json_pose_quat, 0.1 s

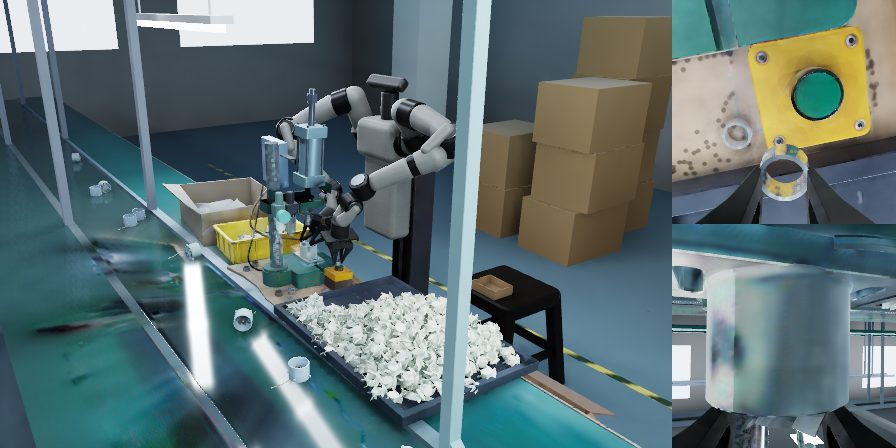R 345 39 121, 86 21 -47, -25 97 -1, 41. L 332 192 104, -4 -17 -98, -97 24 0, 20. Camera 1281 1545 823, -54 -77 -34, -82 57 0
{"right": {"position": [0.345, 0.039, 0.121], "rotation": [0.511, -0.111, 0.851, 0.058], "gripper": 0.041}, "left": {"position": [0.332, 0.192, 0.104], "rotation": [0.068, 0.614, -0.785, 0.055], "gripper": 0.020}}

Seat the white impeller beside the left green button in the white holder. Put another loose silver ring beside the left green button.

{"right": {"rotation": [0.511, -0.111, 0.851, 0.059], "gripper": 0.038}, "left": {"rotation": [0.068, 0.614, -0.784, 0.055], "gripper": 0.016}}
